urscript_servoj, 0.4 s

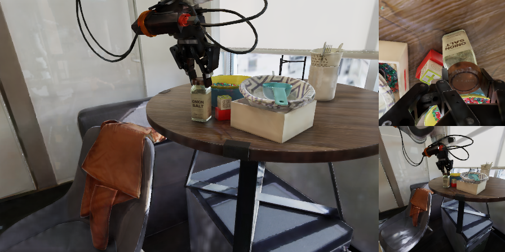R joints -61 0 30 -114 8 128 -25, 542 -303 99, 26 -4 -96, 15 99 0, 44. Camera 70 -618 209, 74 56 -37, 59 -81 -5
servoj([-1.0592, -0.0024, 0.5155, -1.9822, 0.1337, 2.2381, -0.4444])
rq_move(128)

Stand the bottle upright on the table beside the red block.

servoj([-1.0539, -0.0135, 0.5108, -1.9943, 0.1388, 2.2412, -0.4474])
rq_move(242)
